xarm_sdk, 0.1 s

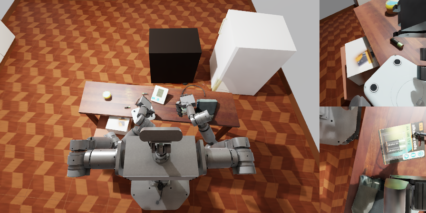R 423 -188 107, -25 0 -97, -86 47 22, 121, tips -60 -29 152, -100 -166 147, -77 -188 143, -6 -90 64. L 406 155 95, -37 53 -76, 93 23 -29, 91, tips -59 64 141, -79 165 130, -58 193 128, -11 105 32. Camera -151 7 1247, 46 -1 -89, -1 -100 0
right.set_servo_cartesian([422.8, -187.9, 107.3, 167.0, -6.9, -117.1])
right.set_gripper_position(830)
right.move_thumb(-59.9, -29.3, 151.7)
right.move_index(-100.4, -166.1, 146.6)
right.move_middle(-76.8, -187.6, 142.7)
right.move_ring(-5.5, -90.1, 64.3)
left.set_servo_cartesian([406.3, 154.6, 95.3, -159.4, -35.2, 91.7])
left.set_gripper_position(599)
left.move_thumb(-59.1, 64.2, 140.6)
left.move_index(-78.7, 164.6, 130.3)
left.move_middle(-58.2, 193.1, 128.5)
left.move_ring(-11.2, 105.0, 32.4)

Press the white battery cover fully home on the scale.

right.set_servo_cartesian([422.7, -187.6, 102.6, 167.2, -6.8, -117.0])
right.set_gripper_position(850)
right.move_thumb(-59.8, -29.5, 151.7)
right.move_index(-100.2, -165.8, 146.7)
right.move_middle(-76.6, -187.3, 142.8)
right.move_ring(-5.5, -90.2, 64.7)
left.set_servo_cartesian([406.2, 154.5, 95.3, -159.4, -35.2, 91.7])
left.set_gripper_position(611)
left.move_thumb(-58.8, 64.7, 140.2)
left.move_index(-78.4, 164.1, 130.3)
left.move_middle(-58.1, 192.9, 128.5)
